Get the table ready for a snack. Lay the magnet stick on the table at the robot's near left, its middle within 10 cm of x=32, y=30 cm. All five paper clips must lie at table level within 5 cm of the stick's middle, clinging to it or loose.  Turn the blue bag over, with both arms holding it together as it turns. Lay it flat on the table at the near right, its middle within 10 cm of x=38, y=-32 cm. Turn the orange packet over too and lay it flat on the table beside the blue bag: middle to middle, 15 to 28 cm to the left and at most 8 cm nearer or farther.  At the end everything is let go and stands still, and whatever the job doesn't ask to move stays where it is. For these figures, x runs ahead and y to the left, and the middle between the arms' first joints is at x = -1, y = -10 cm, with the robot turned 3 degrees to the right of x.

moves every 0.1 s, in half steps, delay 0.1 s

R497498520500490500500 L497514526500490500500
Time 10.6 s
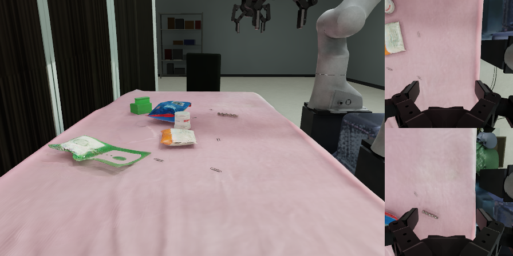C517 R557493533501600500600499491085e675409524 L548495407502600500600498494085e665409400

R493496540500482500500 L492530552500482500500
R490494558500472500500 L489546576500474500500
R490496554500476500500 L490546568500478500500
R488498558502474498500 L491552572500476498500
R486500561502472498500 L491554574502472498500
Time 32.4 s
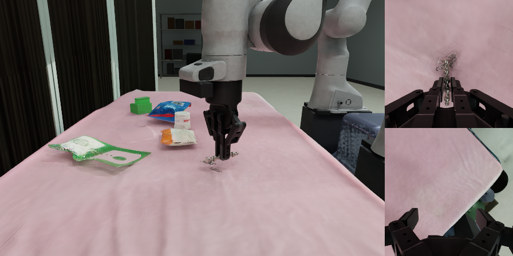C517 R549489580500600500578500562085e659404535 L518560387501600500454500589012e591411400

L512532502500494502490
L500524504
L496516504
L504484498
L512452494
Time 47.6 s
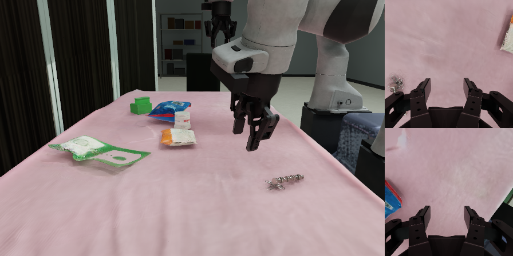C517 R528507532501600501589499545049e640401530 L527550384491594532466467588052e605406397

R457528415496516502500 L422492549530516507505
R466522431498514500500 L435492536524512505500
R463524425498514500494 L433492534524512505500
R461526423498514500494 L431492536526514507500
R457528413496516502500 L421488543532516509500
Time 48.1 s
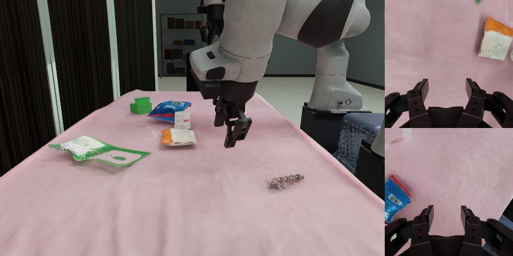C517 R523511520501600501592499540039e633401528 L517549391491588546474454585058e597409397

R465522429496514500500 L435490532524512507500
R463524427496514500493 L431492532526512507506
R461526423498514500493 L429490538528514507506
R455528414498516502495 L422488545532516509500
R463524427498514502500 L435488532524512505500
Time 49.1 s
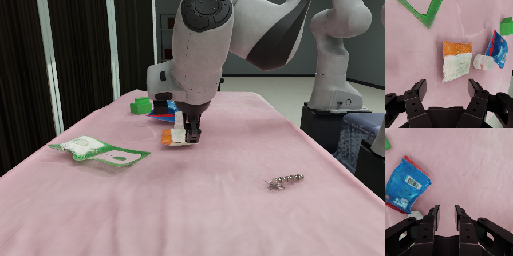C517 R512520494501600501596499529023e615405521 L497550407491569571490428569064e579420394

R459526423498514502493 L469532537516506503500
R455528414498516502500 L475542543518504503500
R464522429500512502500 L481530535514504502500
R461524427500512502493 L483514521510504502500
R457526425500514502493 L482496507506504502500
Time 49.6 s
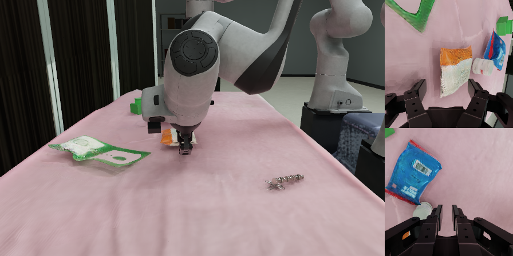C517 R506525481501600500597499522013e606409517 L495560414492563577492423563064e572427393

R453528418500516502500 L482484501506502502500
R460522433502512502500 L484482501506502502500
R460528431502512502495 L486484500
R458532429502512502495 L488488500
R455536424504512502500 L494494500
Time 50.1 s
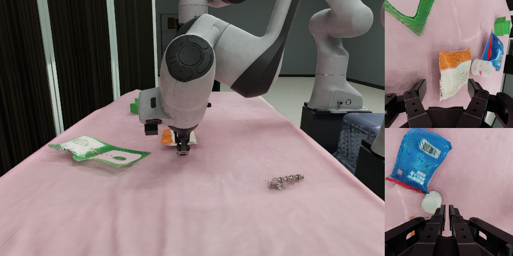C517 R501530468502600498599499516004e598415512 L493558414492561578493421561064e571428392

R453546420504510502500
R453556420504510502500
R455558428504510502500
R458566437504508504490
R460568445504506504496
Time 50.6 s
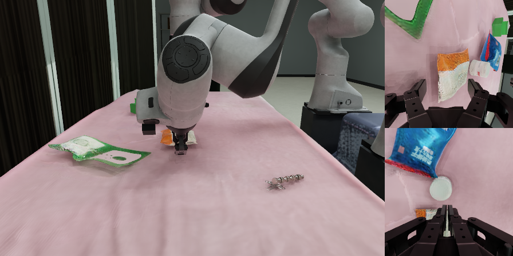C517 R496539456502600498599498512004e590422506 L492558414492561579494421560064e570429392

R462566451504504506496
R469546465504504506500
R471538469504504506500
R475530475502502506500
R475526477502502506499
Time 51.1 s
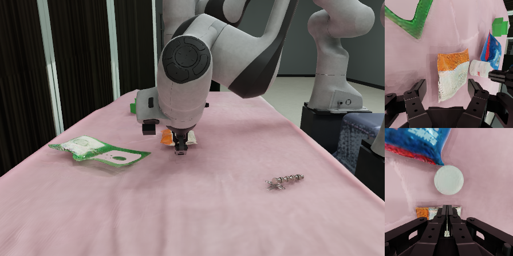C517 R493550449503600498599497510001e583431501 L492558414492561579493421560064e570429392

R477524479504502506499
R479522479504502506499
R481518481504502506499
R481516483504502506499
R481514485502502506499
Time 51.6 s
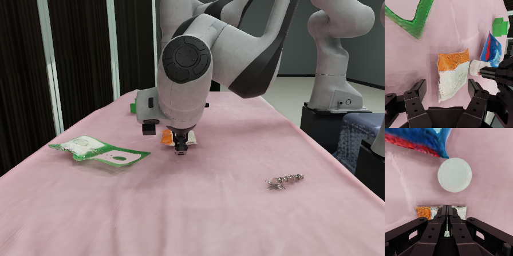C517 R491555447503600498599497511001e580435499 L492558414492561579493421560064e570429392

R481514485502502506499
R484510487504504506499
R486504486504502506499
R488500488504502506499
R488498490504502506499
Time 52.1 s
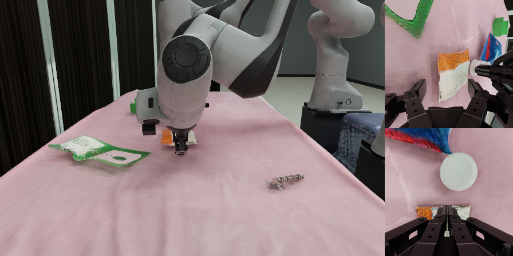C517 R491558446503600498599497511001e579437499 L492558414493561579494421561064e570429392

R488496494504502506499
R488496494504502506499
R490496496502502506499
R494498496
hold
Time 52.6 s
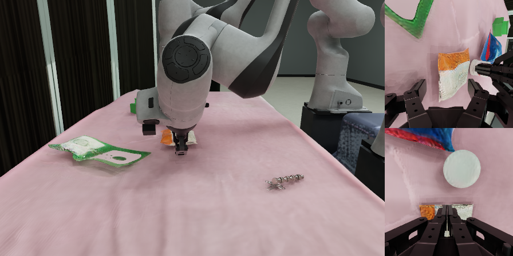C517 R489557445501600499600499510001e579437498 L492558414493561579493421561064e570429392

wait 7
R498500498 L498500502
R494500496500498500499 L494500502498498500500
R494516496 L494500502
R494532496 L494502502
R494540496 L494502502
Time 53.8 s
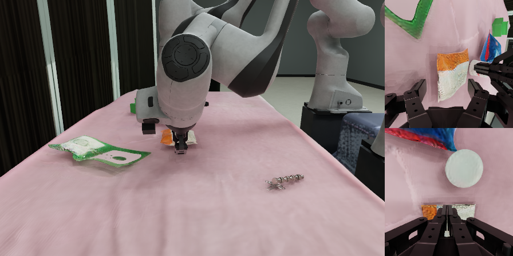C517 R489558445500600500600500510001e579438497 L492557414493561579493421561064e571429392

R494542498 L494504504
R494530498 L494504506
R492516500 L494504508
R494508500 L492504514
R496506498 L493504518
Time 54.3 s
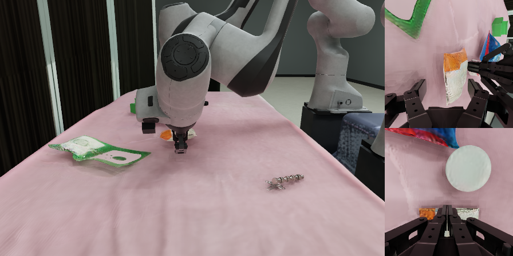C517 R488563445500600500600500510001e577440497 L492557415493561579493421561064e571428392

R496506498 L491504528
R496506498 L489504534
R496506498 L487506542
R498506498 L486506545498494504500
R500504500 L486506545498494504500
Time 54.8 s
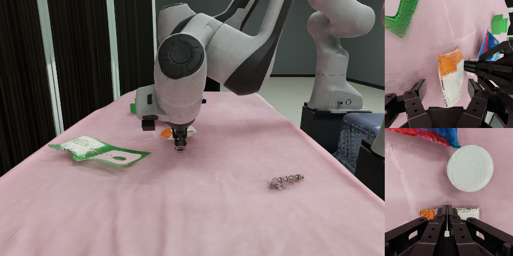C517 R488563445500600500600500510001e577441497 L492557420495561579493421561064e570428394

L487506540498494502500
L491502520498494502500
L492500502498494502500
L494504488498492504483
L495508480498492504483
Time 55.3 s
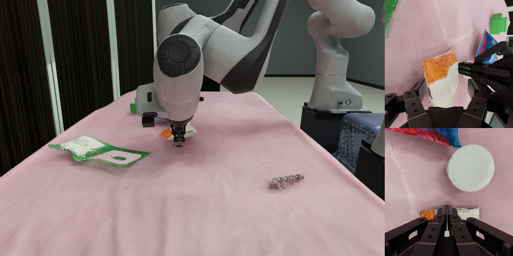C517 R488563445500600500600501510001e577441496 L491557425495561579494421561061e570428396

L495512478500494504473
L495516476500494504482
L495512482500496504460
L496512490500496504465
R500472510 L494506494500498504466
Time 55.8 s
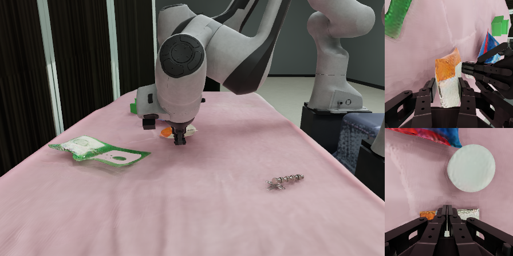C517 R488564445500600500600500510001e577441497 L491558422494562579492421561030e570428395

R501440518 L494500496500498504473
R499428522 L494498496500498504473
R507400536 L494458488500498504473
R518382547 L495420480
R526390549 L497424482
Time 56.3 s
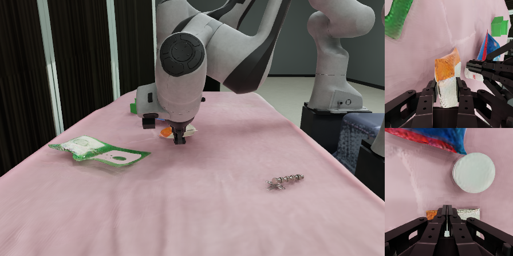C517 R485558446498600500599502510001e578439498 L491556422493562578492421561027e571428395

R534406545 L502442486
R539428537500500494499 L508472494
R541448529500500494499 L510494498
R539458525500500494499 L510504500
R535462523500500494499 L506504498
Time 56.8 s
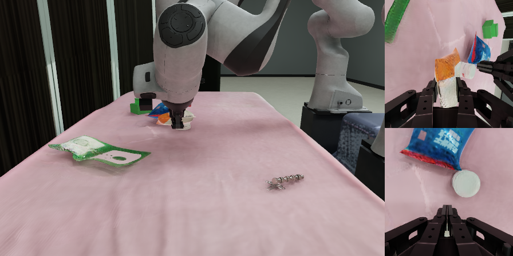C517 R485545451498600500599502511001e582431501 L491548420492562578493421562026e576423395

R533460523500500494499
R533458523498500494499
R531458523
R531464519498500494499
R533470515498502494499
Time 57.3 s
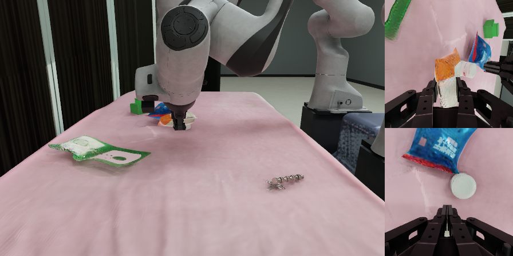C517 R486543453498600501599502511001e583430502 L491548420492562578492421561026e576423395

R532474513498502494499
R532478511498502494499
R530478511498502494499
R530476509498502494499
R526476507
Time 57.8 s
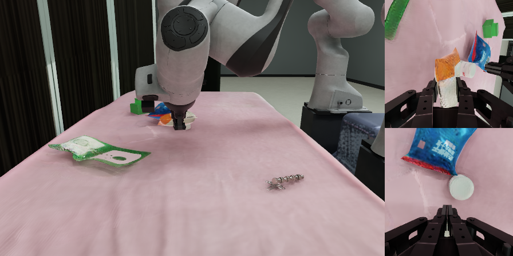C517 R487542454499600501599501511001e584428503 L491548420492561579492421561026e576423395

R520482505
R512490504
R506498502
R500504498
R496506496
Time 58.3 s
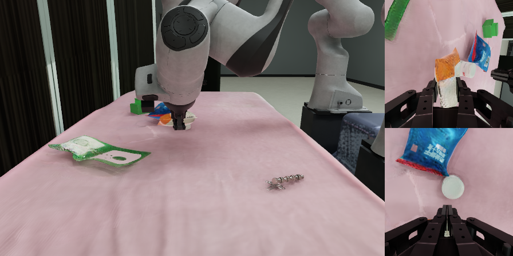C517 R490538455500600500599500510001e587425504 L491548420492561579493421561026e576423395

R494506496
R494504496
R492504496
R492504496
R492504496
R492504496
R492504496
R492502496
R494502496
R494500498
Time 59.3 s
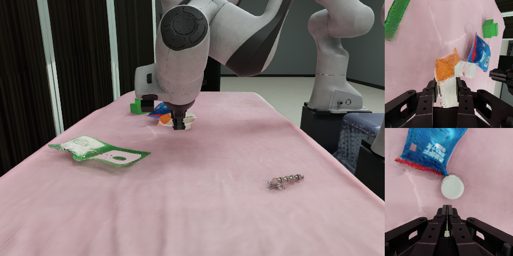C517 R490539455501600500599499510001e586426504 L491548420492561578493421561026e576423395

hold
hold
hold
hold
hold
R513466526500500500514 L527474525510498500490
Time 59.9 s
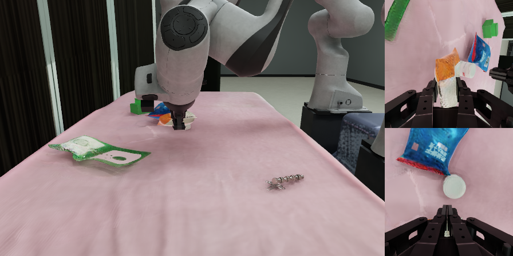C517 R490539454500600500599500510001e586426504 L491548420492561578493421561026e576423395

R524430549500500500513 L556448550522498499490
R532408565500500500523 L576446567526494495490
R545398574500500500514 L589454573524492491490
R555400576502500498513 L593468571520490487490
R554432556 L570478550514492490490
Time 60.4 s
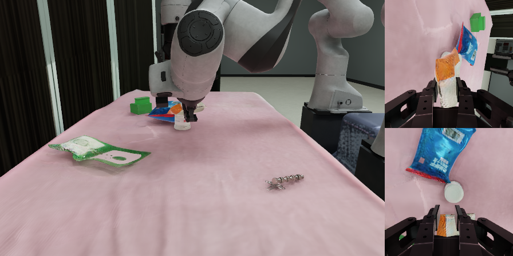C517 R490527462499600499599501511027e591420508 L501542430493551585488415551026e580419396

R558444558502498498511 L568488548512490486490
R560452562502496498511 L568492552511488482490
R563448574502494498511 L576494561513486478490
R556458562 L562494550509488482490
R558458570500494498507 L564494552509488480490
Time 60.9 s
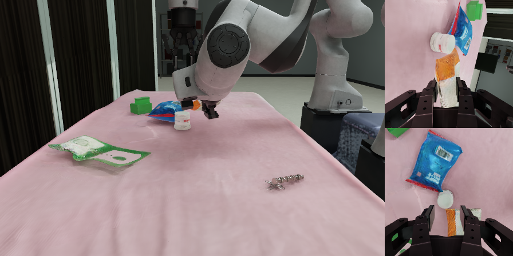C517 R494518470499600500599501513039e599414513 L511542438493546589479413544026e584416397

R563462574500492498507 L566494556509486478490
R569464586500490498505 L574494563511486476490
R560472570502492498500 L562494552509488482490
R565474572502492498505 L564496552509488480490
R569476574500490498505 L566494554509488478490
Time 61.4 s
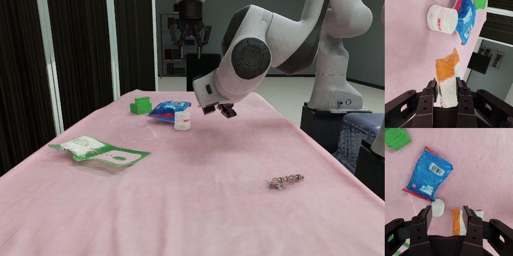C517 R500512483499600500598501519047e608408518 L522542449493540591466413536026e587414399

R573478583500488498500 L574496561511486476490
R562482570500490498500 L562494550507490480490
R565482572500490498505 L564496552507490480490
R567480574500488498505 L566494554509488478490
R571480582500488498500 L574496561511486476490
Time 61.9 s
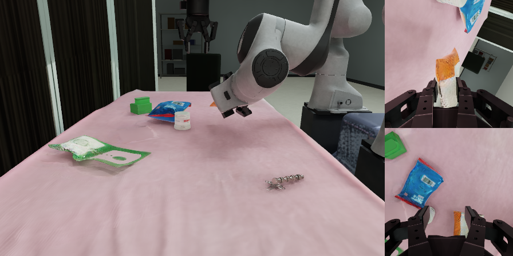C517 R505509494500600500597500526054e615405521 L532543457492536593455415529026e589413401

R562484566500490498500 L562496548507490480490
R566482568500490500505 L543496531506482456490
R569482572500488500505 L520492511508474432490
R573482581500486498500 L508490504509468414490
R577480589500486498505 L504490502509464404490
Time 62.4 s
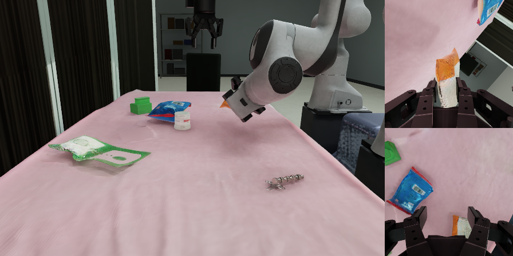C517 R512506508500600500594500534061e625403525 L540543464491532594428432517026e590412403

R577478593500486498505 L506492502508462400490
R577478591500486500500 L506492502508462398490
R579478589500486500505 L506494502508462396490
R579480589502484500505 L506494502508462396490
R579482589502484500500 L508494502508462396490
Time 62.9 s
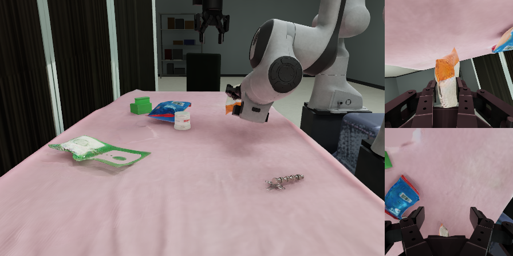C517 R520502523500600499591500542069e634401528 L539543464491532594402482497026e590412403

R577482591504484500505 L508496502508462396490
R577484593504484500505 L508496502508462396490
R577484591504482500500 L508496502508462398490
R577484591504482500505 L508496502508462396490
R577484589506482498505 L508496502508462396490
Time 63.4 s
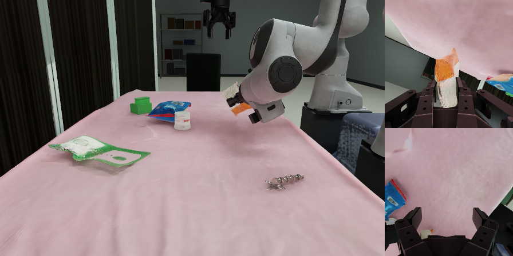C517 R528498539500600497586502550076e644401531 L539543464491533594414546476026e590412403

R575486587506484498500 L508496502508462396490
R575486587506484498505 L508496502508462396490
R575486587504482500505 L508496502508462396490
R575488587504482500500 L508496502508462398490
R560494560504488498500 L506526502505474428490
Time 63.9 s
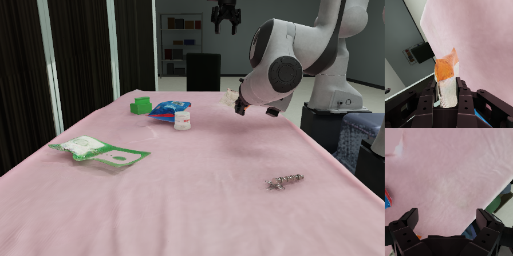C517 R537494555500600498581501559085e651402533 L539543464491533594467588466026e589412403

R547500532504492498500 L506556500502484456490
R534506509504496498500 L506580500501490478490
R528510499504496498500 L502578500500494486490
R528510499504498496500 L496568500500496492490
R526508501506498498500 L492544502498496496516
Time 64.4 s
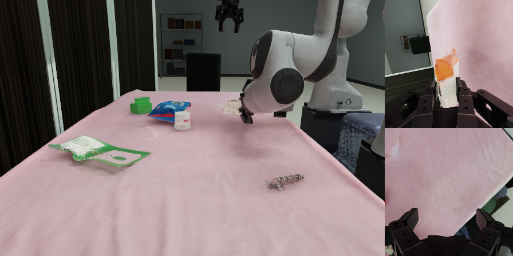C517 R541493561499600498579502562085e655403533 L541549465492532594492594467026e584415403

R522506499 L492524504498496498516
R516502497 L494514504494496500522
R510500498 L496510506490498500516
L500516498474498499509
L502520492462500497500
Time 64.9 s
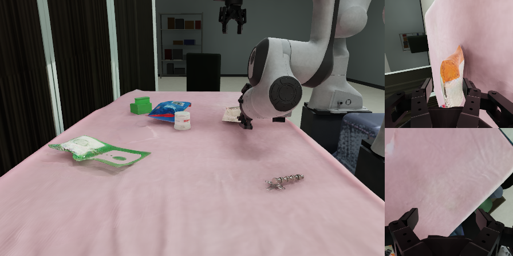C517 R544494561500600500577500563085e658403533 L540553465491534594493594466048e581418403

R496500498 L505524480452500496500
R494502500 L509524472448498494500
R494502500 L514516453458498493500
R494502500 L518508439470496495500
R494502502 L521494423480498497500
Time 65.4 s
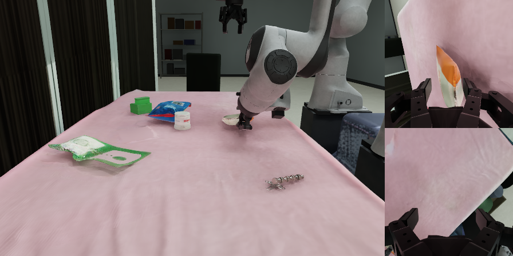C517 R544493561500600500578500562085e659403533 L539558460492556583494583444049e587414406

R494502502 L523484411484502501500
R496502502 L523458423488506508500
R496502502 L522440441492510512500
R496500502 L525432461494512514500
R494500502 L523440477496510512500
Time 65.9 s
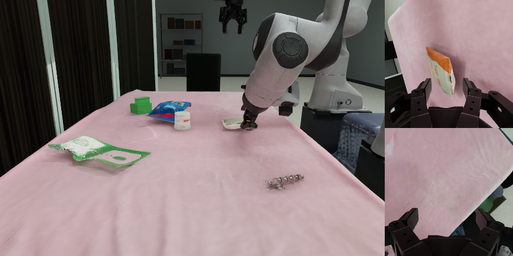C517 R544494561500600500578500562085e658403533 L540554448492561579488578438049e595410404

R494498502 L526448487498510512511
R494498502 L526456491500508510511
R496498502 L524460493500508510508
R496498502 L522466493500508510500
L520470491500508510500
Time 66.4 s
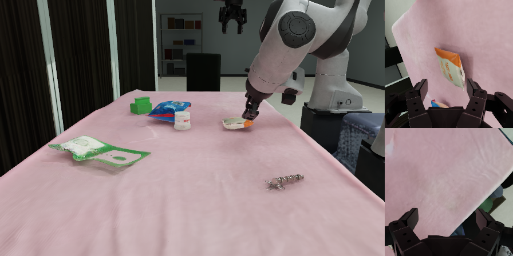C517 R544494561500600500578500562085e658403533 L541545447492561579479576439060e605405404

L520474491500508508500
L520476491500508508500
L518476493500506508500
L518480493500506506500
L518486493500504504500
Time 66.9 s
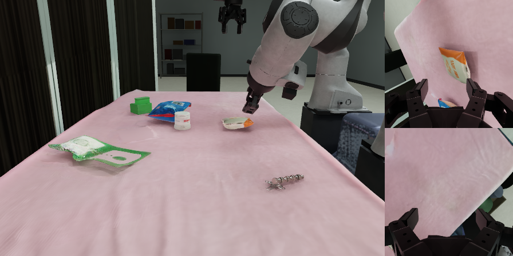C517 R544494561500600500578500562085e658403533 L542541447492561579472575440060e610404404

L516492493
L516496491
L514498494
L514498494
L512498494
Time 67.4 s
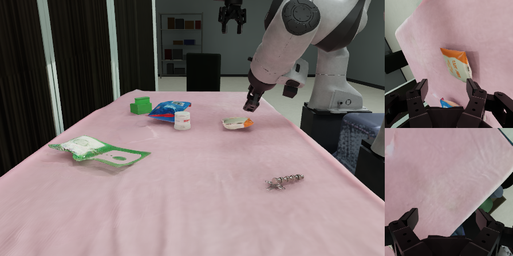C517 R544494561500600500578500562085e658403533 L543540447492561579471574440060e612403404

L508496496
L504496498
hold
hold
hold
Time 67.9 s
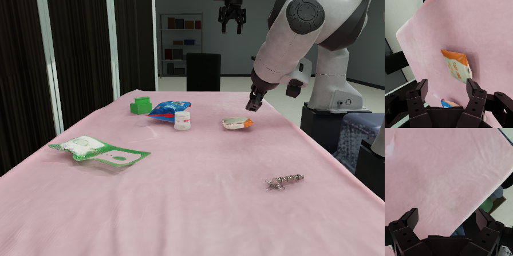C517 R544494561500600500578500562085e658403533 L544540446492561579470574440060e613403404

hold
hold
L500502500497528538525
L500502500493558574525
L500502500490580604523
L498502500488590620514
